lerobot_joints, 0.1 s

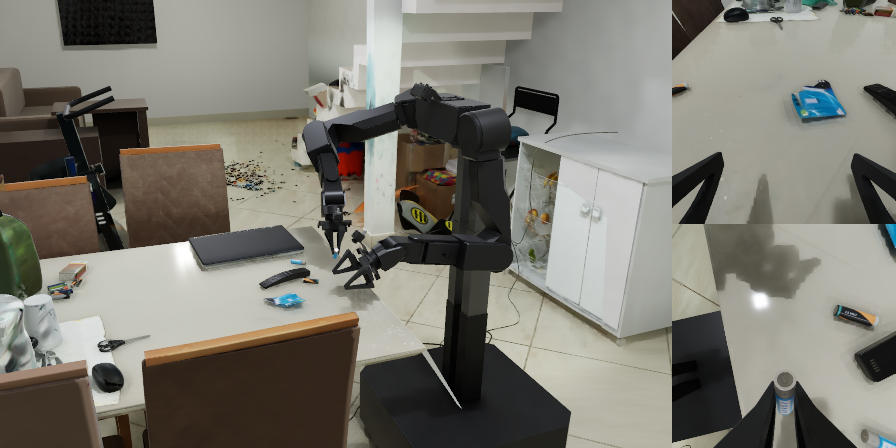R joints -68 27 106 -99 -65 -3 40, 376 3 73, 12 47 -87, 97 -24 1, 13. L joints -5 -4 1 105 5 -1 -33, 435 216 82, 92 -4 -40, -4 -100 0, 99. Camera 994 1682 813, -33 -88 -34, -94 35 0
{"right_j1.pos": -68.1, "right_j2.pos": 27.2, "right_j3.pos": 106.0, "right_j4.pos": -99.4, "right_j5.pos": -65.4, "right_j6.pos": -3.3, "right_j7.pos": 39.5, "right_grip.pos": 13, "left_j1.pos": -5.3, "left_j2.pos": -4.4, "left_j3.pos": 0.6, "left_j4.pos": 105.1, "left_j5.pos": 5.1, "left_j6.pos": -0.9, "left_j7.pos": -33.3, "left_grip.pos": 99}

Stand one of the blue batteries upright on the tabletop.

{"right_j1.pos": -61.3, "right_j2.pos": 29.9, "right_j3.pos": 100.9, "right_j4.pos": -96.9, "right_j5.pos": -60.0, "right_j6.pos": 0.4, "right_j7.pos": 24.7, "right_grip.pos": 0, "left_j1.pos": -5.3, "left_j2.pos": -4.4, "left_j3.pos": 0.6, "left_j4.pos": 105.1, "left_j5.pos": 5.1, "left_j6.pos": -0.9, "left_j7.pos": -33.3, "left_grip.pos": 99}
